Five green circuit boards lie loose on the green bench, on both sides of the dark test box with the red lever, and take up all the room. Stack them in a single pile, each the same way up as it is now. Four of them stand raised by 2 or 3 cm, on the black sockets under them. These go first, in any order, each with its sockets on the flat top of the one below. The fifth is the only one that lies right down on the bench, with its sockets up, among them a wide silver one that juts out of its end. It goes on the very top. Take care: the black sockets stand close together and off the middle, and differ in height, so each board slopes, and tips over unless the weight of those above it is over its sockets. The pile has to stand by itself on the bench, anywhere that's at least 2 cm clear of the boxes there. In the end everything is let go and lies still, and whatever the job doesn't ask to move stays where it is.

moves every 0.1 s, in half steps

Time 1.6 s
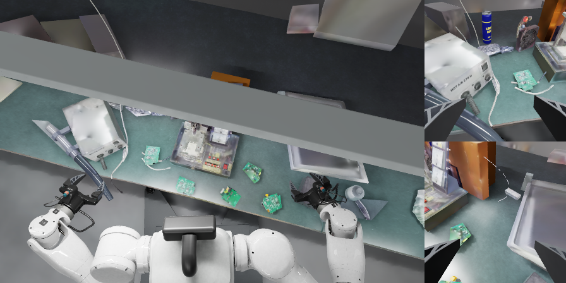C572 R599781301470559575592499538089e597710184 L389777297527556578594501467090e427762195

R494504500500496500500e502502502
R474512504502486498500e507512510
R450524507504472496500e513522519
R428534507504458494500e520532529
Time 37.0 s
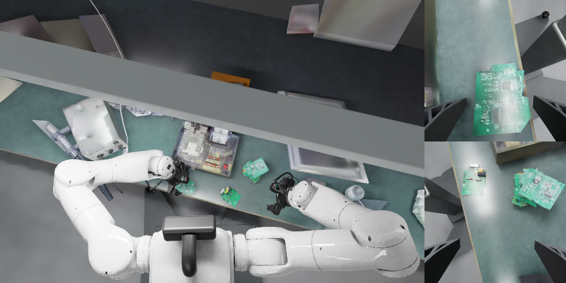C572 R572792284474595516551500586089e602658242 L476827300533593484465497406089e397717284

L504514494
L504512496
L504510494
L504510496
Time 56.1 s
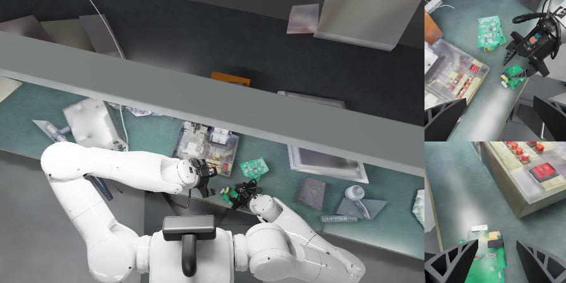C572 R532826294450576541564500577046e609734219 L508773297542590513530500405089e406684291

hold
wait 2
R500508498
R498514498
R496512500
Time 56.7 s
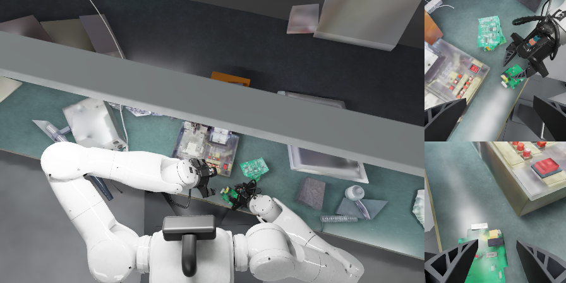C572 R532828294451576541564500577046e608736218 L508773297542590513530500405089e406684291

R494510502500498500500
R496510502
R496510502
R496508502
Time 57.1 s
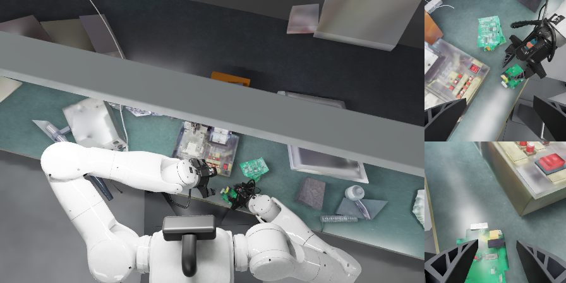C572 R531830294450577541563500577046e607738219 L508773297542590513530500405089e406684291

R496508502
R498508502
R496508500
R496506502
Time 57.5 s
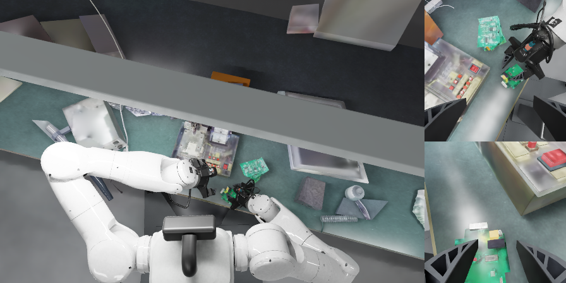C572 R531831295450577541563500577046e607739219 L508773297542590513530500405089e406684291

R496506502
R498508502
R496508502
R496508502
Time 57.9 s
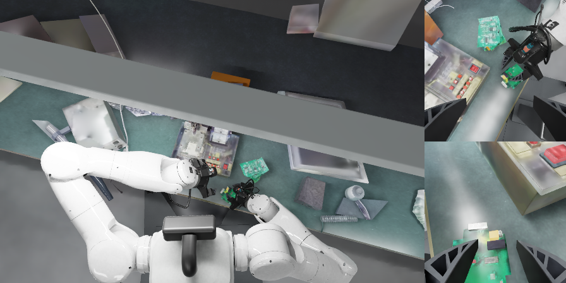C572 R530833295450577541563500577046e606740219 L508773297542590513530500405089e406684291

R496506502
R496508502
R498504502
hold
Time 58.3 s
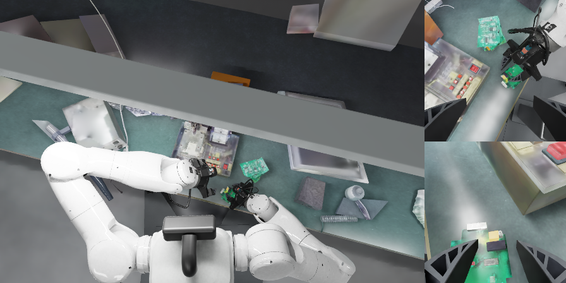C572 R530834295450577541564500577046e605742219 L508773297542590513530500405089e406684291

hold
hold
R498500500500500500462
R498500500500500500462
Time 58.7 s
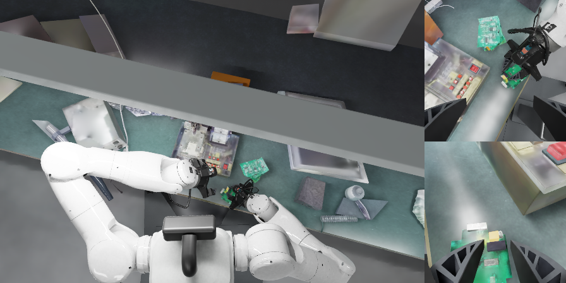C572 R530834295450577541563500577027e605742219 L508773297542590513530500405089e406684291

R500500500500500500476
R500500500500500500487
R500500500500500500487
R500500500500500500487
R500492500
R500484500
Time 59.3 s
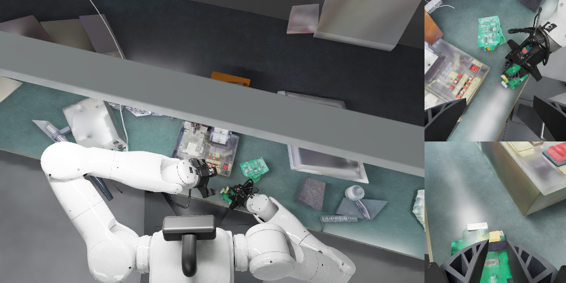C572 R530834295450577541563500577021e605741219 L508773297542590513530500405089e406684291

R504452504
R510424505500498498490
R521410519500494498490
R532408528498494496490
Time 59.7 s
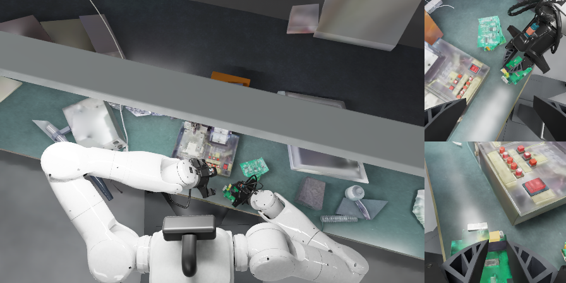C572 R533819297450578539563501578021e611730222 L508773297542590513530500405089e406684291

R545414541500494494490
R549420547500492496490
R532456532500494498490
R511486513
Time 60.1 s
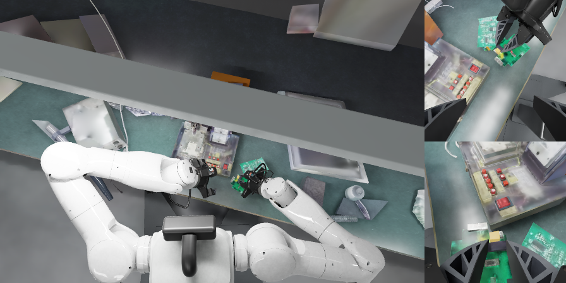C572 R540806304450579536560501580021e616719226 L508773297542590513530500405089e406684291

hold
hold
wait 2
R511500511502500498490e498508496
R539504541e493524492
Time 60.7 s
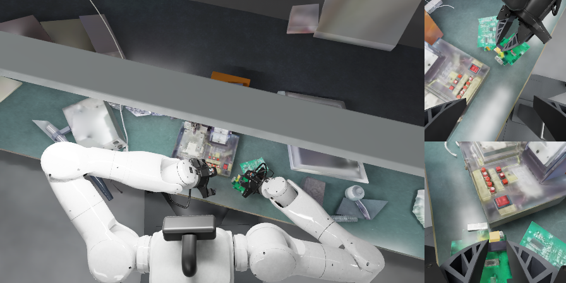C572 R542806306450579536559500581021e615720226 L508773297542590513530500405089e406684291

R567506572504502498490e488544495
R580506585504504498490e482556499
R567504572500504502490e482556507
R543502549e487538509
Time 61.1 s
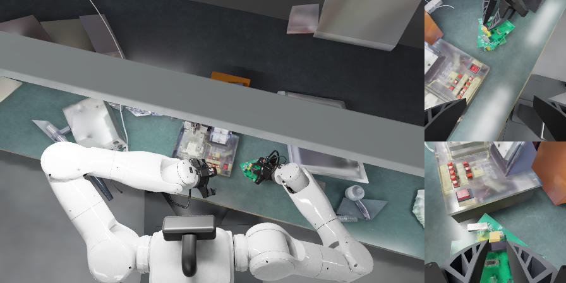C572 R556807320451579537559499580021e613730226 L508773297542590513530500405089e406684291

R517500521e494516504
R502500504
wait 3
R500502500
R500506502
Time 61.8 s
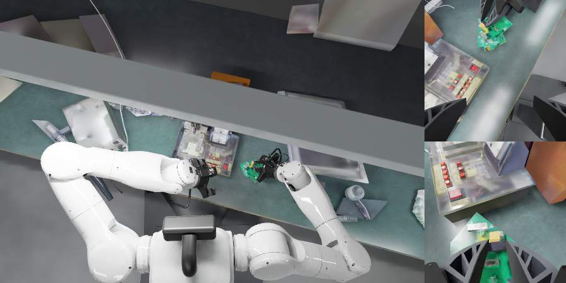C572 R557808321451579537560499580021e612731227 L508773297542590513530500405089e406684291

R502508504
R502508502
R502506502
R502506502
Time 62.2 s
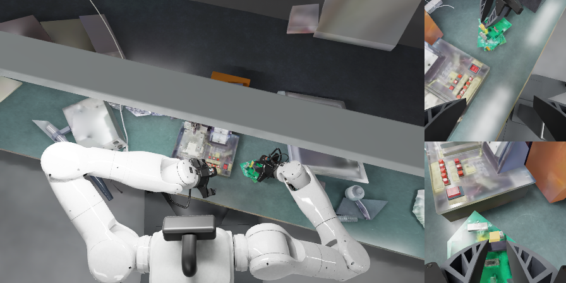C572 R557809322451579537560499580021e612732227 L508773297542590513530500405089e406684291

R502506502
R502508502
R500506502
R500506500
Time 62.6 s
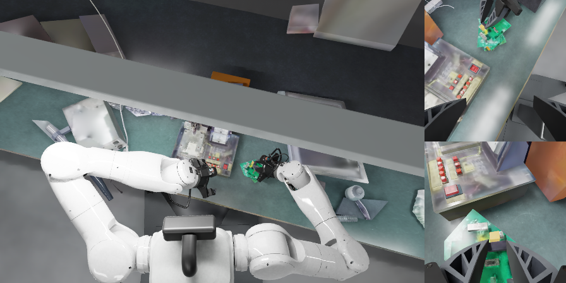C572 R558810322451579537560499580021e611733228 L508773297542590513530500405089e406684291

R500508500
R500506500
R500504502
R500506502
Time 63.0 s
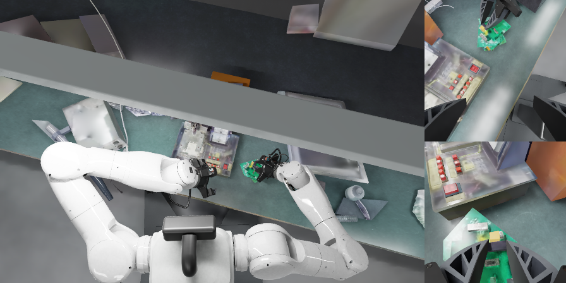C572 R557811322451579537560500580021e611733228 L508773297542590513530500405089e406684291

R500506500
R500504500
R502502502
R502504502
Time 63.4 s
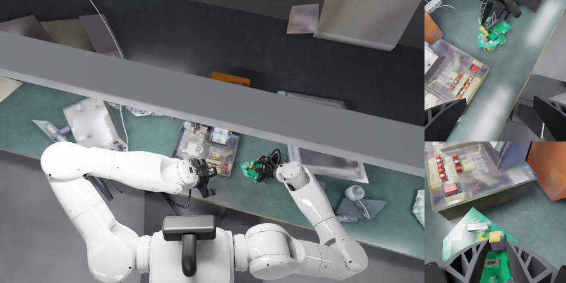C572 R557812322451578537560500580021e611733228 L508773297542590513530500405089e406684291

R502506500
R500500500
hold
hold
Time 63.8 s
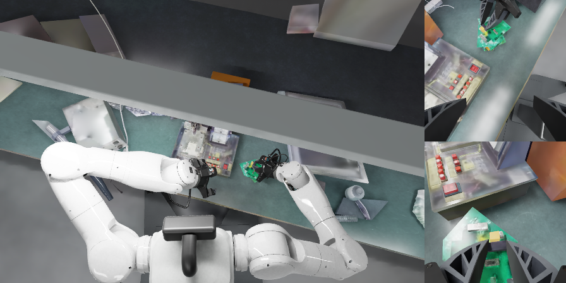C572 R557812322451578537560500580021e611734228 L508773297542590513530500405089e406684291

hold
R500500500500500500525
R500500500500500500525
R500500500500500500518
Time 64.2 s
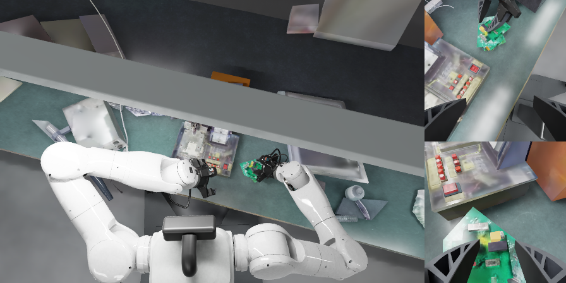C572 R557812322451579537560499580044e611734228 L508773297542590513530500405089e406684291

hold
hold
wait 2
R502494500
R504486498
